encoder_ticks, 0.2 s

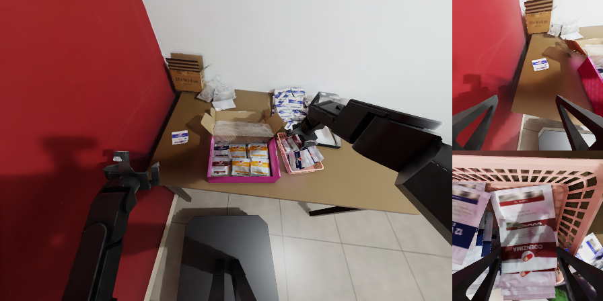R joints -58 26 79 -26 27 62 -15, 620 -380 40, 0 0 -100, 99 12 0, 90. L joints -26 -13 10 122 8 0 -39, 416 311 195, 85 11 -52, 4 -99 -15, 99. Torso joints 20. Base. Camera 219 24 637, 50 -2 -87, -2 -100 2
1391,2348,2945,1754,2353,2749,1876,90,1753,1897,2167,3436,2140,2046,1603,99,20,0,0,2048

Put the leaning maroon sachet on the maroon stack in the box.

1391,2345,2945,1754,2354,2748,1874,89,1753,1897,2167,3436,2140,2046,1603,99,20,0,0,2048
